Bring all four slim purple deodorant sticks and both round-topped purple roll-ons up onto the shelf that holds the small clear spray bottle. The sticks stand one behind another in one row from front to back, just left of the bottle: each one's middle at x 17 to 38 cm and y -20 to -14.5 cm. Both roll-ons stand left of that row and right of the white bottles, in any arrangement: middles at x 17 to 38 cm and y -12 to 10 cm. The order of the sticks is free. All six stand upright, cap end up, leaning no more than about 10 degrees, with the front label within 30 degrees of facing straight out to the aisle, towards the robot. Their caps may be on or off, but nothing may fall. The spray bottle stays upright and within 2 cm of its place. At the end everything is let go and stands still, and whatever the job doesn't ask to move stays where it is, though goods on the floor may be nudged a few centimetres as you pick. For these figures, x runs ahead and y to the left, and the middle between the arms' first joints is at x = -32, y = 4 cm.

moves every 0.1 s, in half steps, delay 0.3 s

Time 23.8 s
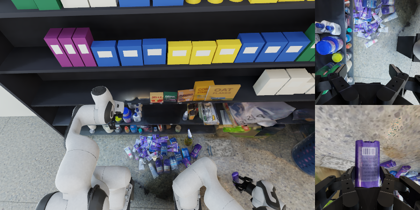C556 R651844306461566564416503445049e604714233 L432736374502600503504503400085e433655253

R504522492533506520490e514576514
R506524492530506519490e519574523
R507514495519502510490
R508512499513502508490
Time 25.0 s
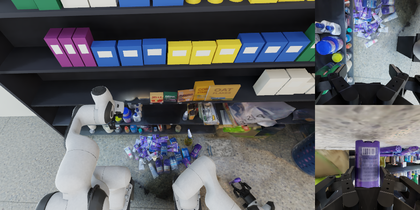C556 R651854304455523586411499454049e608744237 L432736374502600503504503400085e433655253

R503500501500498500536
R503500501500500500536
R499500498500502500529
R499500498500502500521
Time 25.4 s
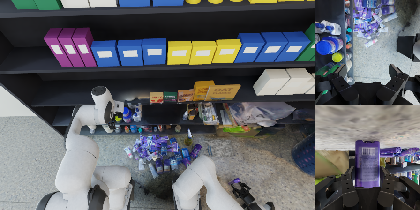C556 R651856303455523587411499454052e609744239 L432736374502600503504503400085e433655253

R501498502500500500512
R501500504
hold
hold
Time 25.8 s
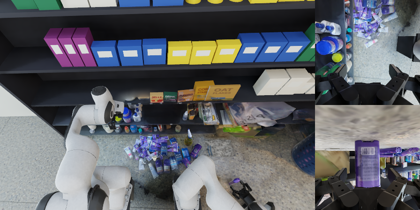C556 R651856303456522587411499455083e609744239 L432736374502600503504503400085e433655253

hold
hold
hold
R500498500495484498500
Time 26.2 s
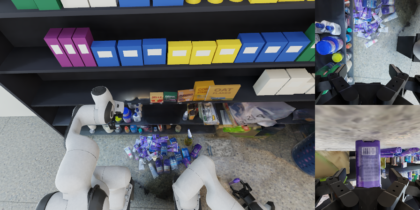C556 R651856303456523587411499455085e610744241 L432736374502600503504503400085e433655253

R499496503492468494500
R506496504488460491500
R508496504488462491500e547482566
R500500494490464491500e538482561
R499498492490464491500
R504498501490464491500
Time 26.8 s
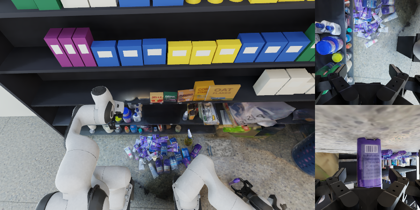C556 R651855304442529576421500439085e615743246 L432736374502600503504503400085e433655253

R501500497492462490500
R501500496494462489500
R503498497495462491500
R502498499495464491500e521484558
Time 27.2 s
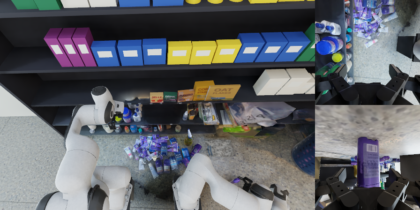C556 R652854304425539553442499419085e622739259 L432736374502600503504503400085e433655253

R504500499497464491500e518482557
R502498499497462491500
R503498501497462491500
R499500498499462492500
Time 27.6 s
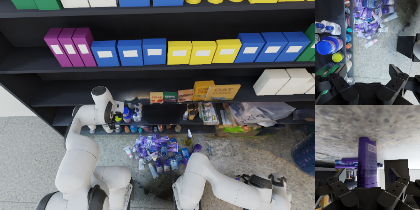C556 R652854303416546530466500406085e626737269 L432736374502600503504503400085e433655253

R500500500499462492500
R500500500499462492500
R500500500499462492500
R500500500502462493500
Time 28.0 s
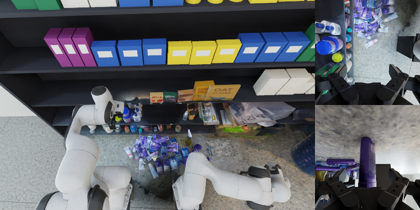C556 R652854304414551506493500400085e628734279 L432736374502600503504503400085e433655253

R500500500502462495500
R500500500501462496500
R498500501499460496500e501478544
R498502501501460497500e499476545
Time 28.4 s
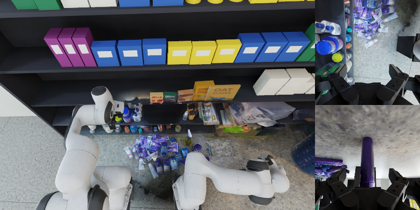C556 R652853304419556483521500402085e629730286 L432736374502600503504503400085e433655253

R498502501500460500500
R500500500500462500500
R499502498500462500500
R497502499500462500500
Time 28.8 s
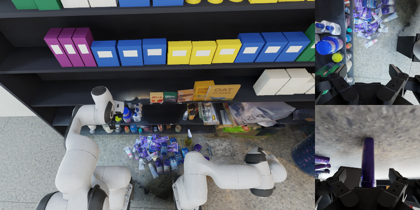C556 R652853305428557461548500412085e629726294 L432736374502600503504503400085e433655253

R497500499498460501500
R498502501498460501500
R498502501496462501500
R497502499496462501500
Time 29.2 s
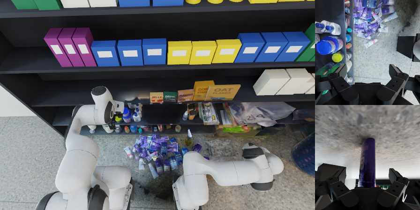C556 R652854305441556442570500429085e628723301 L432736374502600503504503400085e433655253

R499502496494462502500
R497502499494462502500
R497502499494462502500
R499504498494462502500
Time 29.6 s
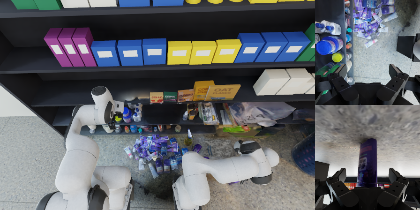C556 R651854305459554426587500451085e627721307 L432736374502600503504503400085e433655253

R499502496492462503500e486486543
R499502496492462501486e484488546
R498502501491460499486
R497502499491462499488
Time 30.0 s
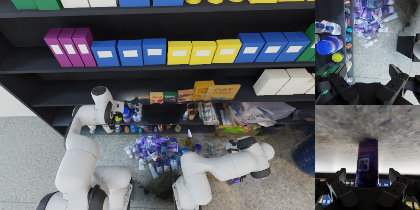C556 R651854305480549415597500477085e625719314 L432736374502600503504503400085e433655253

R501504496491464499500
R502504495491462499500
R499504498491462499500
R497504499490462497500
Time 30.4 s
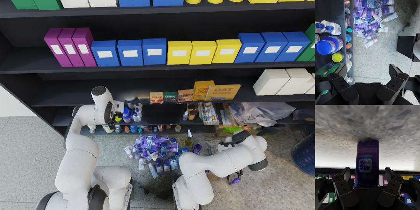C556 R651855305501544410600500501071e622717322 L432736374502600503504503400085e433655253

R501504497490462497500
R499504498495478498500
R497502499499494498500
R504500501
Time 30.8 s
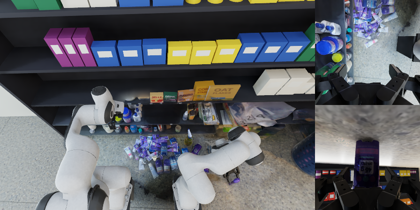C556 R651856304529536411595500532070e619718328 L432736374502600503504503400085e433655253

hold
hold
hold
hold
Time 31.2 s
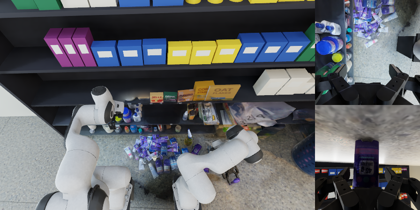C556 R651856303535534413593499537070e618718331 L432736374502600503504503400085e433655253

hold
R498500501
R496500499
R497500499500500500460
R498500501500500500460
R500500500500500500460
R500500500500500500460
R500500500500500500460
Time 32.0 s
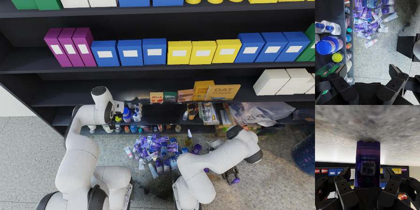C556 R650856303535534413593500537063e618718331 L432736374502600503504503400085e433655253

R500500500500500500460
R500500500500500500460
hold
hold
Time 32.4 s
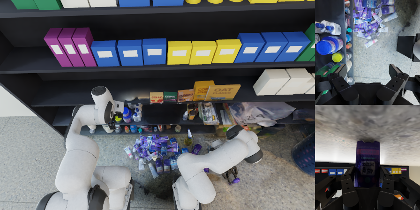C556 R650856304535534413593500537049e618718331 L432736374502600503504503400085e433655253

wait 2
R500470500
R500440500
R500416500
R497418499
R497458497
R497488497
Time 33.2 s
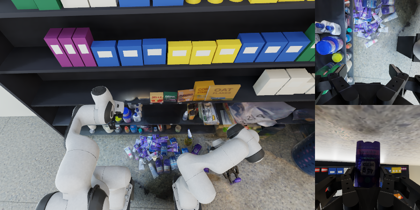C556 R651849304536534413593499538049e617712330 L432736374502600503504503400085e433655253

R497504499
hold
R503496501
hold
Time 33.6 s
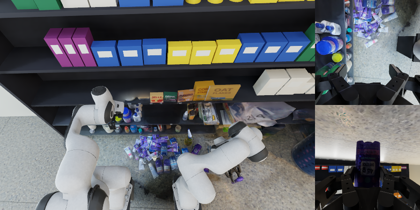C556 R650841304535535413593500537049e616703328 L432736374502600503504503400085e433655253

hold
hold
hold
R484470508497486497490
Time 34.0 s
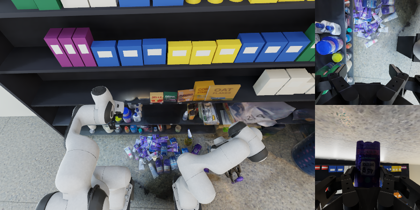C556 R650841304535534413593500537049e615703329 L432736374502600503504503400085e433655253

R470440517494470494490
R448434527493464492490
R441452531494468494490
R457476523494478496490
R457478523494478496490
R452472527495476498490
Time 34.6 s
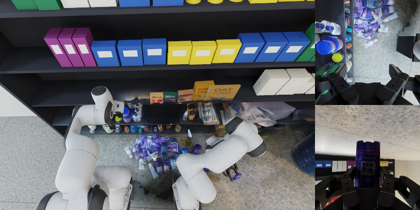C556 R643831308553529420584499555049e609695333 L432736374502600503504503400085e433655253

R447472529495474498490
R445474530493476498490e451488543
R447478531493476498490e451492543
R447480531493476498490
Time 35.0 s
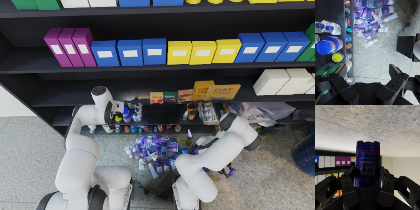C556 R634826314566525429573500569049e603693339 L432736374502600503504503400085e433655253

R443478531493476498490
R445478530494476500490
R449478531496478499490
R445478532496476499490
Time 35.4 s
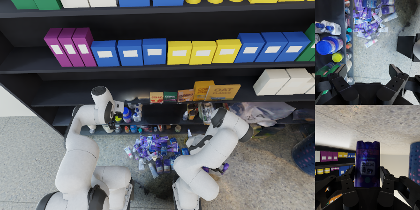C556 R623822321579521442559504581049e594691347 L432736374502600503504503400085e433655253

R445478532494476500490
R449482529494476502490
R447480529494476502490
R446480534492476503490e445484517
